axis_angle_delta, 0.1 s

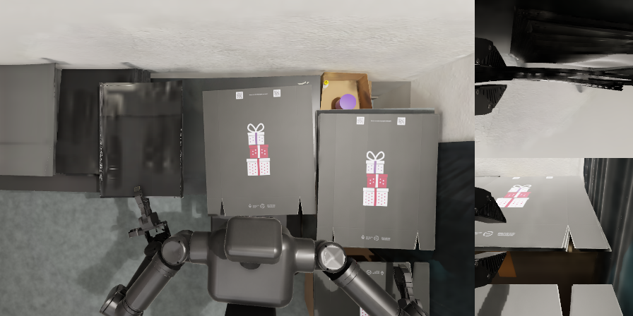R -175 -626 93, 82 1 -57, -57 -2 -82, 40. L 138 509 124, 95 32 -2, 1 1 100, 20. Camera 313 -19 1311, -3 8 -100, 2 -100 -8

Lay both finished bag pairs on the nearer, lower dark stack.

right position: 0.0 0.0 0.0; rotation: -0.53 0.26 -0.81 0.1; gripper: 4.0
left position: 2.0 5.7 0.0; rotation: 0.42 0.90 0.09 1.1; gripper: 0.0
